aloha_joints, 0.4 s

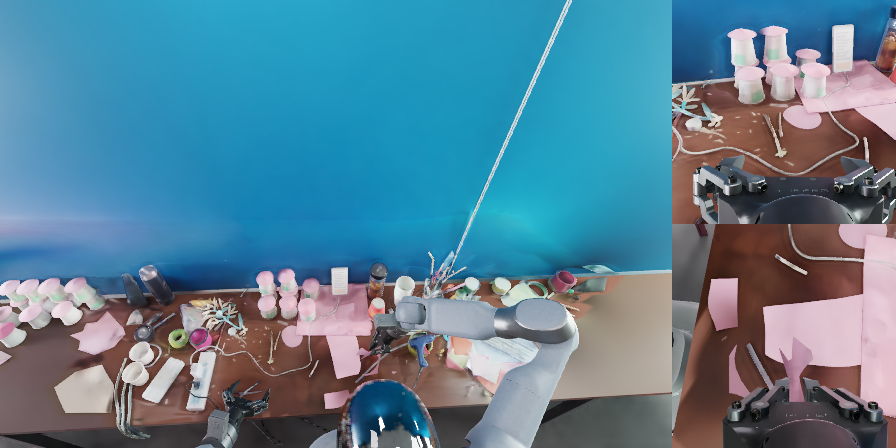R joints 51 50 -105 106 59 -25 -33, 406 -81 95, -2 35 -94, 100 7 0, 15. L joints 108 -81 -73 -136 -14 33 45, 307 318 136, 80 -23 -55, -28 -96 0, 103. Camera -43 72 1250, 69 -4 -72, -5 -100 0
[1.891, -1.411, -1.267, -2.382, -0.243, 0.579, 0.777, 1.00, 0.882, 0.867, -1.824, 1.846, 1.027, -0.429, -0.567, 0.15]

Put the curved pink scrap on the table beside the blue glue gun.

[1.891, -1.411, -1.267, -2.382, -0.243, 0.579, 0.777, 1.00, 0.867, 0.647, -1.952, 2.064, 0.950, -0.462, -0.388, 0.00]
